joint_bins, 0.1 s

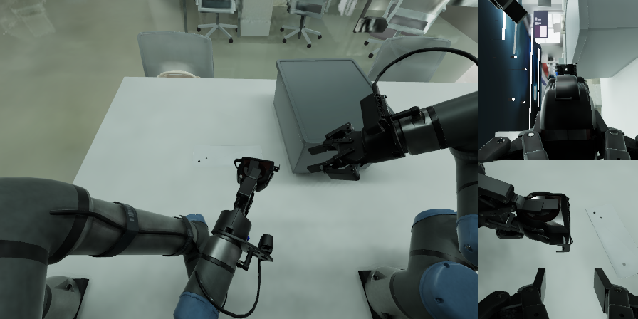R joints -34 -53 -138 -36 103 -14, 272 -204 329, 19 68 -71, 97 -26 0, 48. L joints -160 -127 -118 65 135 89, 260 -70 267, 91 -42 0, 0 -1 -100, 45. Camera 2 -5 721, 57 -5 -82, -3 -100 4

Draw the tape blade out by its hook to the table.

128 128 128 128 128 128 139 128 127 130 129 126 130 73
